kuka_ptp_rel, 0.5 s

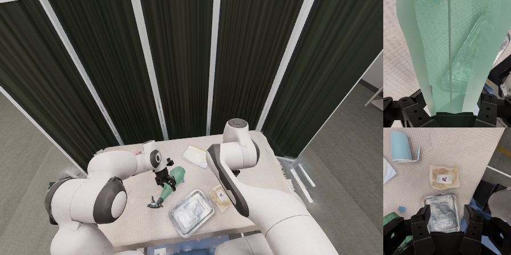R joints 5 -39 -4 -146 -2 104 25, 331 -248 356, -5 2 -100, -92 -39 4, 53. L joints 3 13 -18 -132 -21 117 -18, 375 67 123, -50 -26 -83, -35 -82 46, 62. Camera -50 -62 1107, 68 -4 -73, -10 -99 -4

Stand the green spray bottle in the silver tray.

R: GRIP(53.2)
L: PTP_REL {A1 0.21, A2 3.71, A3 0.09, A4 5.29, A5 -5.90, A6 -14.20, A7 -11.96}
L: GRIP(22.1)
